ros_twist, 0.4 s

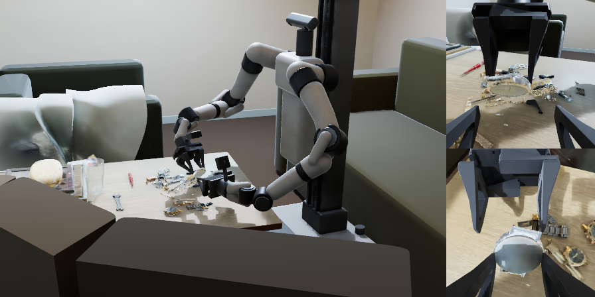R 403 23 101, -19 77 -61, 97 24 0, 43. L 381 71 85, 25 -97 1, -97 -25 1, 72. Camera 943 1685 819, -34 -88 -34, -93 36 0

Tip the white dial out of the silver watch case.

right_twist: {linear: {x: -0.015, y: 0.002, z: 0.000}, angular: {x: 0.15, y: 0.03, z: 0.03}}
right_gripper: {position: 0.032}
left_twist: {linear: {x: 0.006, y: -0.017, z: 0.000}, angular: {x: 0.00, y: 0.00, z: 0.00}}
left_gripper: {position: 0.072}
